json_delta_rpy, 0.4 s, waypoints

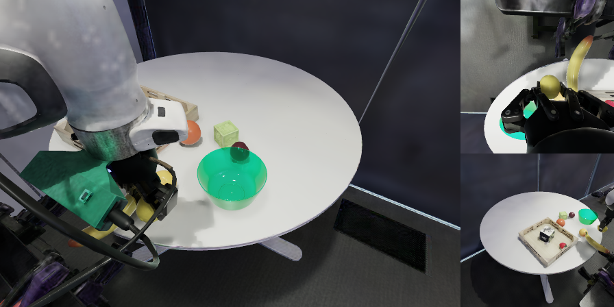R 365 -182 92, 0 0 -100, -2 100 0, 51. Camera 243 -423 463, 61 37 -71, 53 -85 1

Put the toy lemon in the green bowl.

{"arm": {"position": {"x": 42.8, "y": -16.3, "z": 46.5}, "rotation": {"roll": 0.1, "pitch": 0.0, "yaw": -0.4}, "grip": 0.14}}
